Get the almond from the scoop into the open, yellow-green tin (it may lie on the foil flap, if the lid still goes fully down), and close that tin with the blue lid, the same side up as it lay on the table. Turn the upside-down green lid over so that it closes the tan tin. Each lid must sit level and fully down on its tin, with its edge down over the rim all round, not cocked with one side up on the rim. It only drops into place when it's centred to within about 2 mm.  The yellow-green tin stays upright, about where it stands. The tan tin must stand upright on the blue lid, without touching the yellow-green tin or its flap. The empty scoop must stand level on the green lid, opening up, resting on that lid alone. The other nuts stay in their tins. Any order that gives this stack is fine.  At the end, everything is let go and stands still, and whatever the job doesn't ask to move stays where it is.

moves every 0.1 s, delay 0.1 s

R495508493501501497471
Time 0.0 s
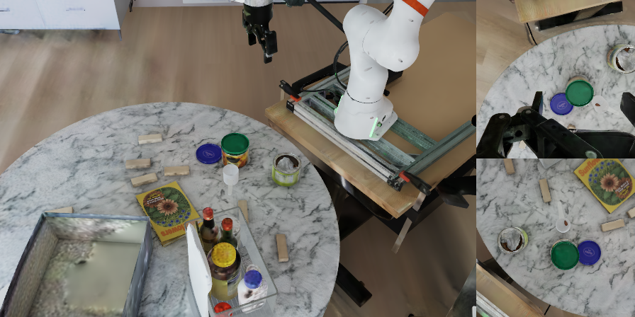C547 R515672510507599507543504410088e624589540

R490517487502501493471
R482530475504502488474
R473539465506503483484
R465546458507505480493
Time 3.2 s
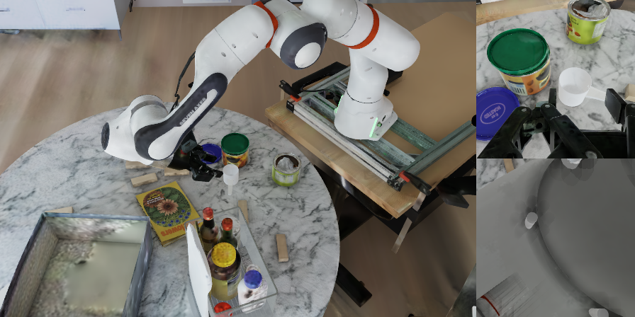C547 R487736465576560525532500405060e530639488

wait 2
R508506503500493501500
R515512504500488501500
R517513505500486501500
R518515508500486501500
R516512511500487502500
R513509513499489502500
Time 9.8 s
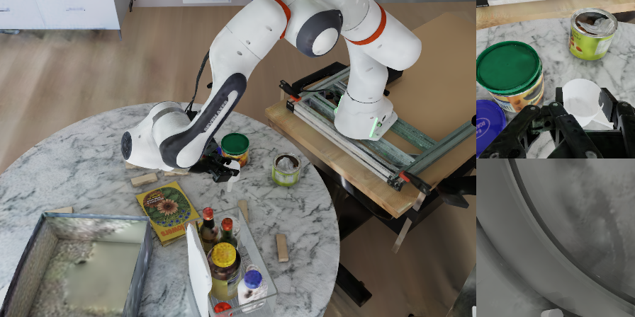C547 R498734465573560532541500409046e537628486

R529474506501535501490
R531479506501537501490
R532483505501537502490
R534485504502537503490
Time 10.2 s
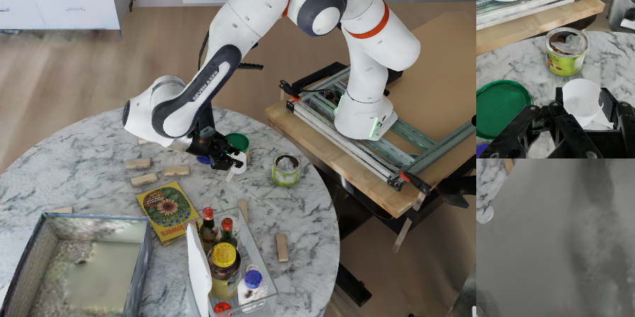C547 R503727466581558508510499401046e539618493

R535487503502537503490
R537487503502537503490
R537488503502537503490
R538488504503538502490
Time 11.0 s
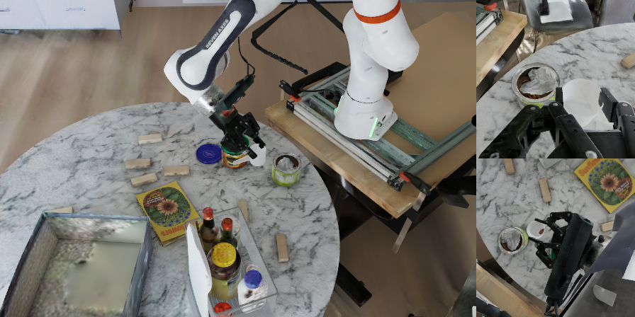C547 R517722467567558454445499417046e556597508

R538493506503538501490
R537494507503538501490
R537495507504538501490
R537496508504537500490
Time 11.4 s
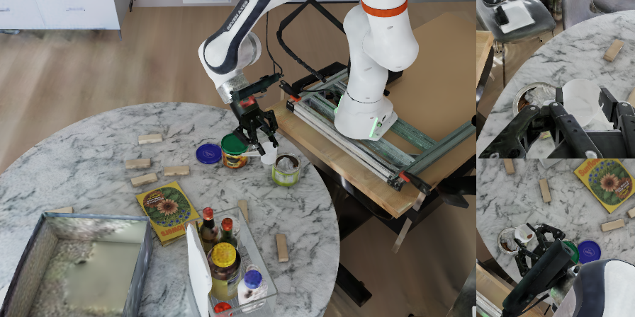C547 R524721467548558434419499441046e569589516

R537499509503537500490
R536501510503537500490
R531504510503532499490
R526505511503527499490
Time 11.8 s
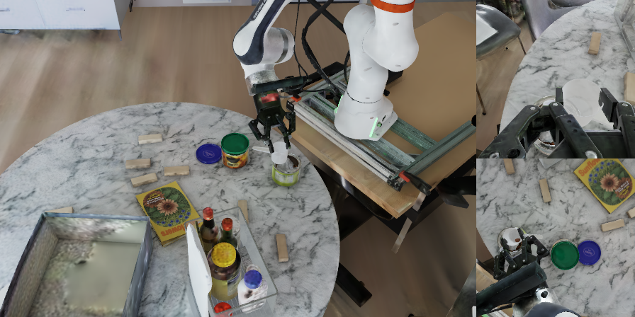C547 R532722467523558422404499472046e583585523

R518503509503518500490
R513503507504511500490
R509502506504506500490
R508503505504504500490
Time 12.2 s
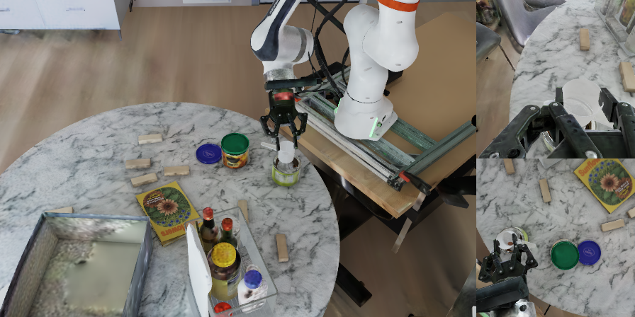C547 R535722468509558419401499488046e592583527

R507504505504503499490
R507504505504503499490
R507503504503502499490
R505501502
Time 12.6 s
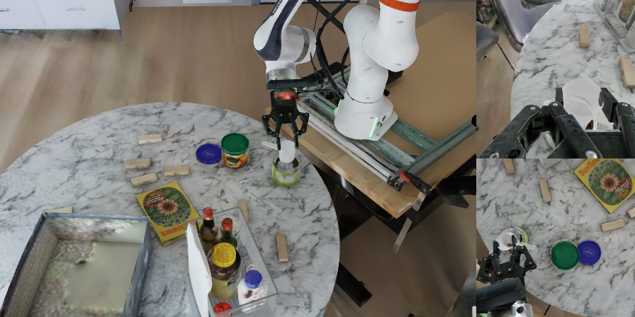C547 R536723469508559420400500490046e594583527

R503499501
hold
hold
hold
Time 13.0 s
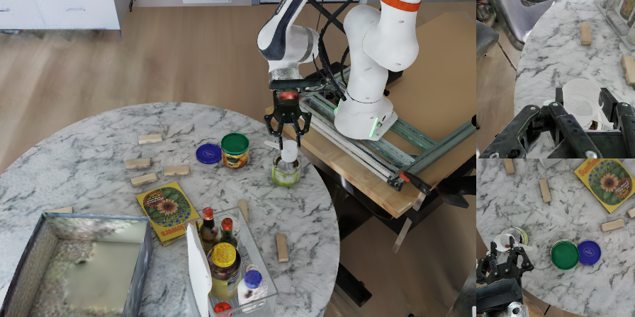C547 R538723470507560420400500491046e596583528

R499501501
R499502501
R499502501
R499502501
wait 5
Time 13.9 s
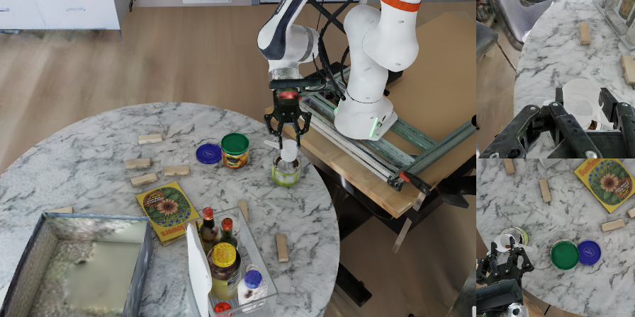C547 R537723470507560420400500492046e597583528

hold
hold
R498499499
hold
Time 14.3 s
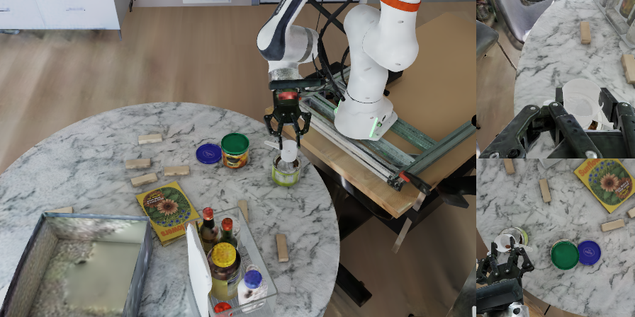C547 R537723470507561421400501492046e596583528

hold
hold
hold
R501499499
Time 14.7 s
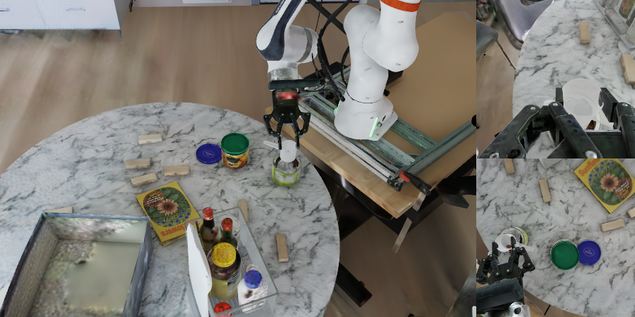C547 R537723470507560421400500491046e596583528

R501499499499495506490
R500500499499491512490
R500500499498484521490
R499500499498479528490
R499501499497476532490
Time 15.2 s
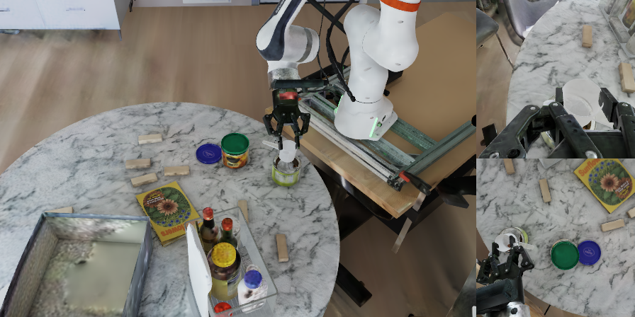C547 R537723470507560421403486481046e596583528

R498501499497474535490
R498501499496473536490
R498502498496473537490
R498502498495473537490
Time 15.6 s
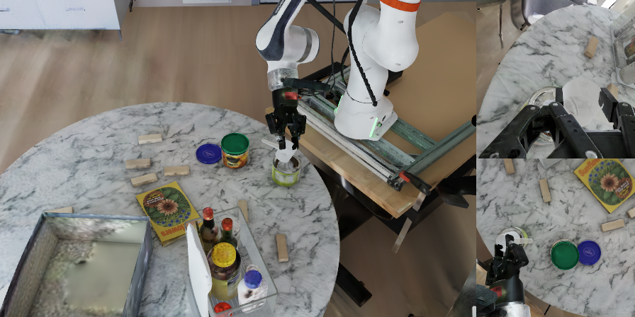C547 R537723470508560421422454457046e595583527

R498502498495474537490
R498502498495474537490
R497502498494474537490
R497502497494474537490
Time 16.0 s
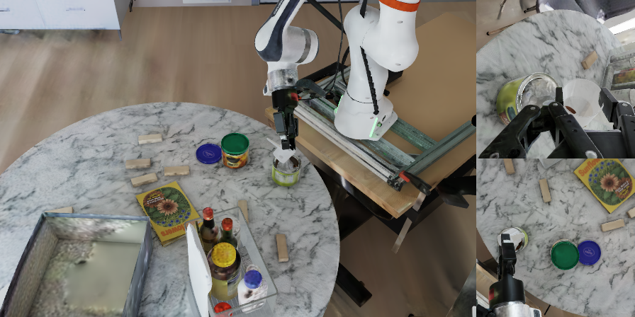C547 R537724470508559420460428443046e594583527

R497503497494474538490
R498504497493474538490
R498505497492475538490
R498505498491475538490
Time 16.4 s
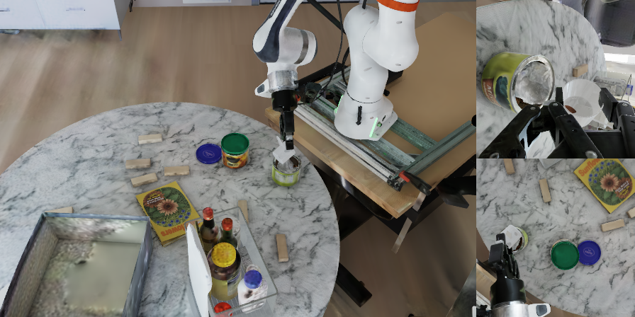C547 R537724469508557418506418444046e591583526

R498506499491476538490
R498507499490477539490
R498507499489478539490
R497507500488479539490
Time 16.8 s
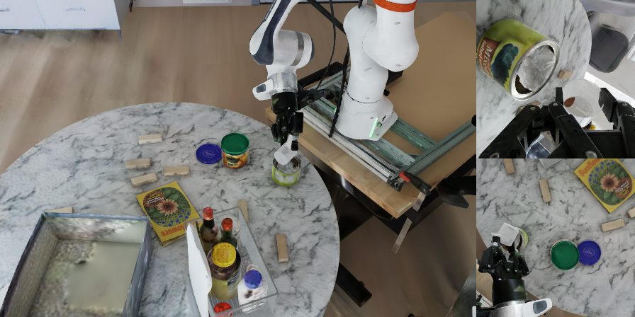C547 R537725468508551414551424459046e585584525

R497507501487480540490
R496507502486482539490
R496508503485484537490
R496508503485487534490
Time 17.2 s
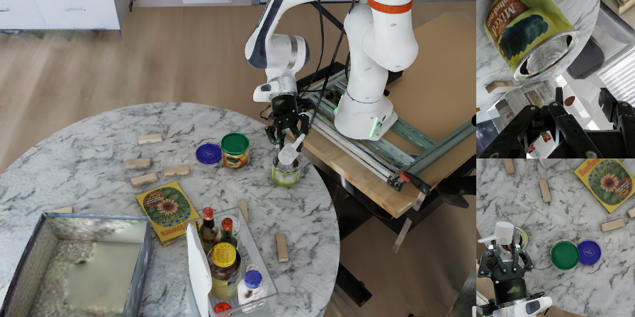C547 R538725467509542410583447484046e576586522

R496509504485489531490
R496509504485492528490
R498509504489494518490
R496506503492494512490
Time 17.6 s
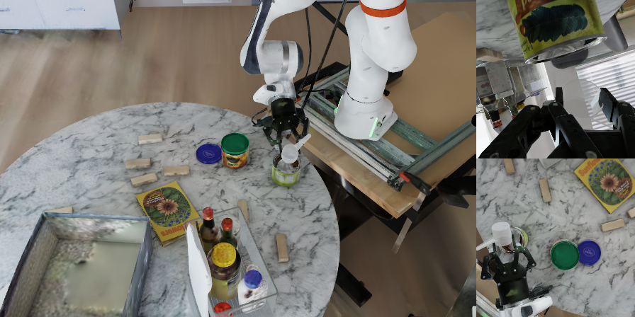C547 R538726468509529405596473500046e564591520

R497504501494495508490e486512573
R497500500494497509490e505519626
R499501503496499509490e514523641
R498502505494500512490e526540671
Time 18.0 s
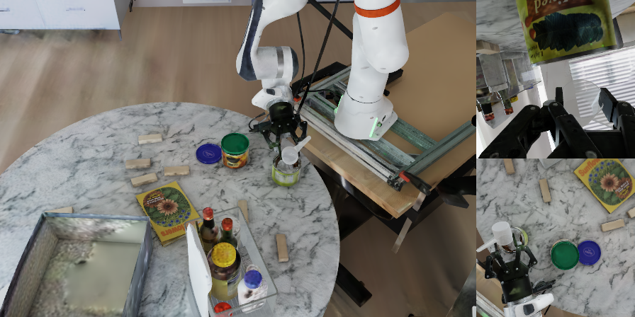C547 R538728467511524404597477506046e556595526

R495499505491500516490e534556683
R491494502491500517490e537553666
R484488499491501518490e540548645
R476484498492502519490e542541621
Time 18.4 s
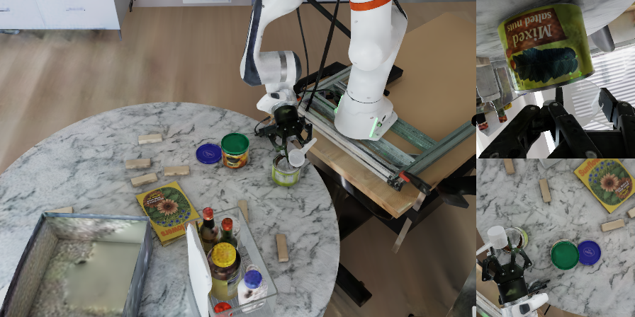C547 R544732469514522403597475509046e555600546

R473483498493503518490e540533594
R475486500496503514490e534524566
R485494502499502509490
R497503500501500504490
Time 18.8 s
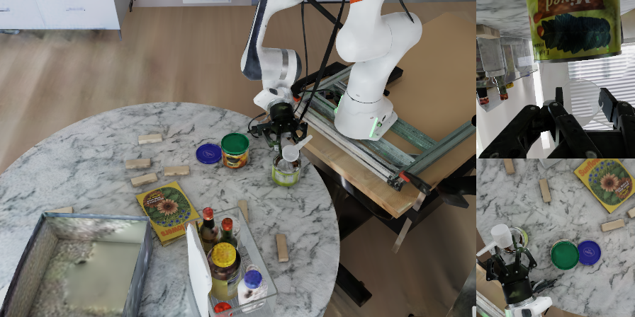C547 R537726468508515401599489507046e563608570

R505508498503498502490
R508510498504497501490
R508510500505497501490
R507509501504497500490
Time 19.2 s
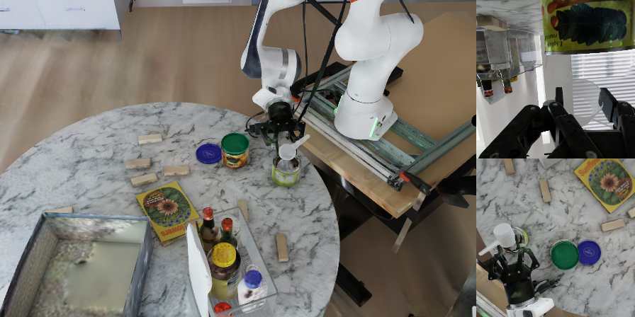C547 R535726468507514401599492506046e565610574

R507507501503498500490
R506504500
R504502501
R502501501
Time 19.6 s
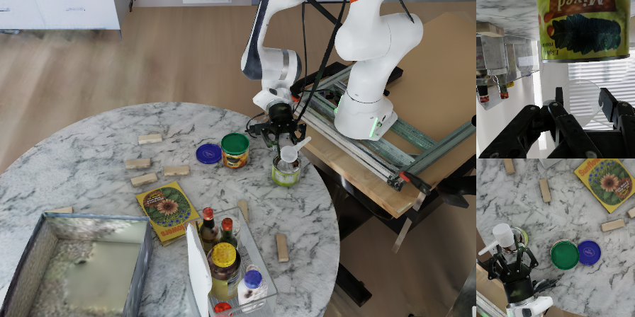C547 R537728468509517402599492508046e564610574

R501501502
R500500502
R500500502
R500496502503499492490
R501492503505499484490
R501484503509497473490e509467465
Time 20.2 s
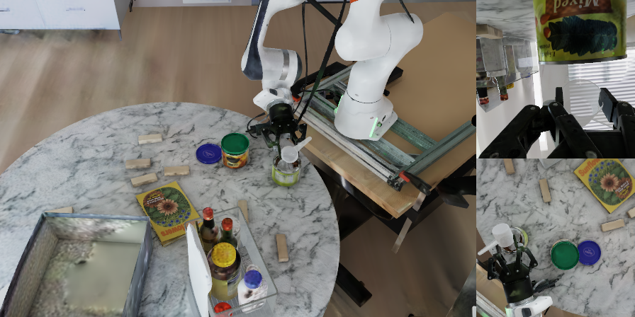C547 R537728468509518402599489507046e564609573

R502476502511496465490e512457449
R503471504515495460490
R502470508518495457490
R502471513521495456490
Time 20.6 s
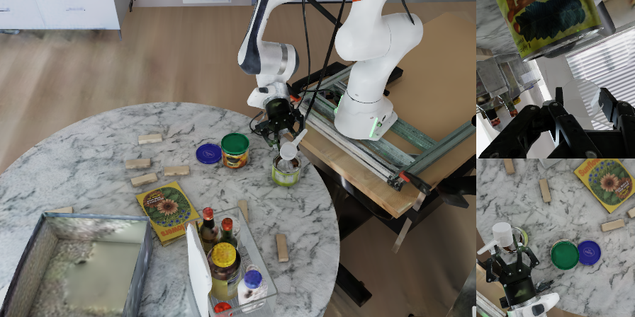C547 R537723468518521404590456507046e567601563

R502473515523496456490
R502475518525497456490
R502477520527499457490
R501481523528500458490e518482440
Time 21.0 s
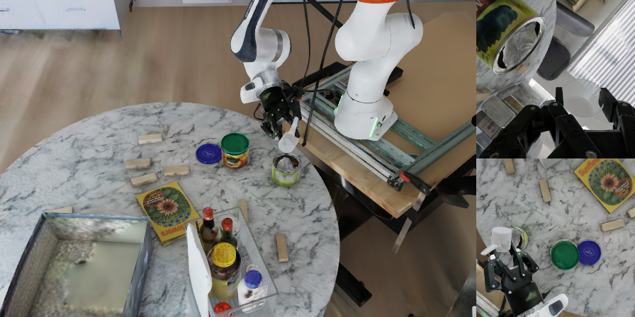C547 R538716472532529410562421496046e572591545

R500484525529501460490
R499490527530503461490
R497494527531505462490
R497499526532507463490
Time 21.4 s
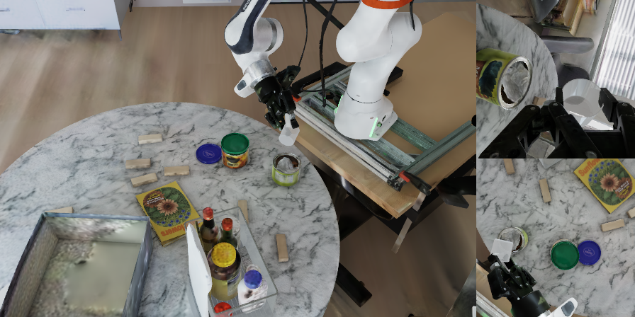C547 R539714479546540421527409469046e575587533

R496502525532508464490
R496507522532510466490
R495510519533511467490
R494515516534512469490
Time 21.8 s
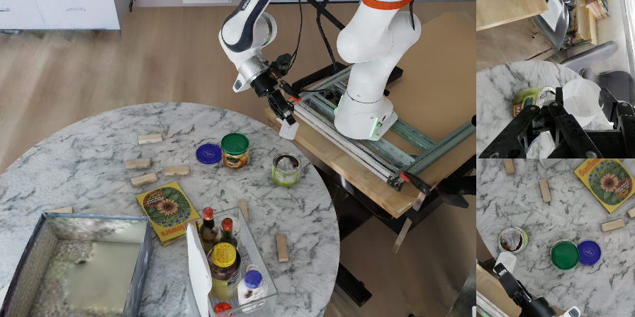C547 R540716488556549433493422437046e575587532

R493520513535513471490
R492524510536515473490
R492526508537516475490
R492533506535516478490
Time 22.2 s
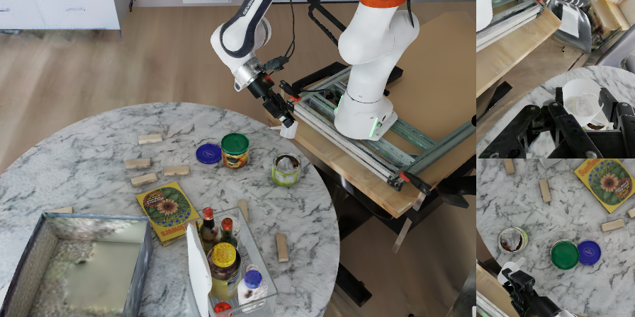C547 R541722494564556447468457416046e571589536

R493539505533516481490
R493544503525513486490e459526526
R494548500517511489490
R494544497509508492490
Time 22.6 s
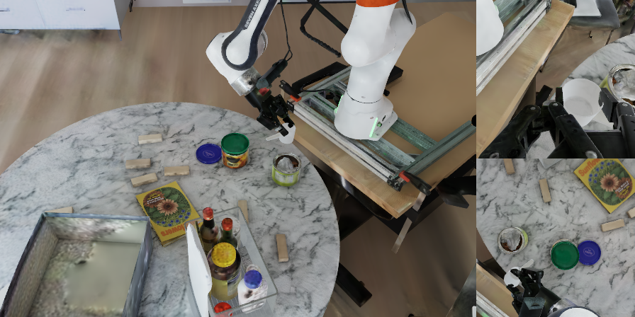C547 R540732498567562458453492412046e564593540

R495540496504506494490
R495530494501504496490
R495522494500503497490
R495514495500503497490
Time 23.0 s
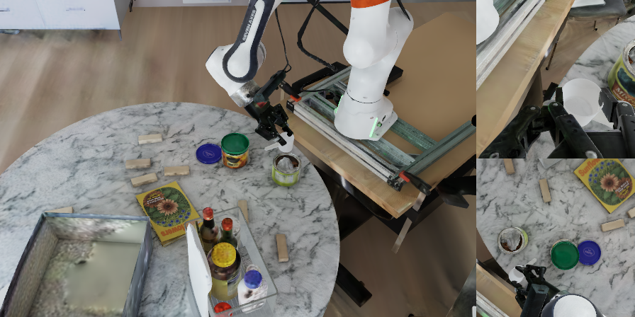C547 R540742499568562459450499414046e556598545

R495509495500502498490
R495506496501502498490
R496505497
R497505497
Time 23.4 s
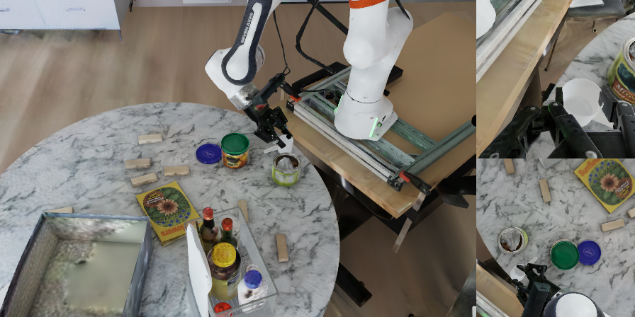C547 R540744498568561459449498414046e554601547

R497505497
R498504497
R498504497
R499502498
